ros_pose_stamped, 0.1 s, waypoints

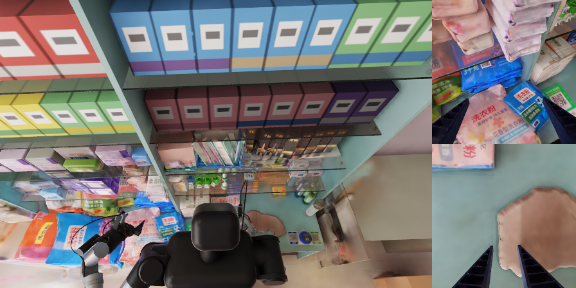R 280 -203 47, 37 -15 -92, -4 -99 14, 36. L 239 422 388, 75 -30 -59, -38 -93 0, 103. Camera -98 -34 1581, 56 0 -83, -3 -100 -2
right_pose: {position: {x: 0.2798, y: -0.2033, z: 0.0470}, orientation: {x: 0.979, y: -0.008, z: 0.188, w: 0.074}}
right_gripper: {position: 0.0360}
left_pose: {position: {x: 0.2391, y: 0.4218, z: 0.3885}, orientation: {x: 0.875, y: -0.172, z: 0.444, w: 0.085}}
left_gripper: {position: 0.1034}

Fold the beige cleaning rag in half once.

right_pose: {position: {x: 0.2804, y: -0.2013, z: 0.0235}, orientation: {x: 0.979, y: -0.016, z: 0.188, w: 0.072}}
right_gripper: {position: 0.0359}
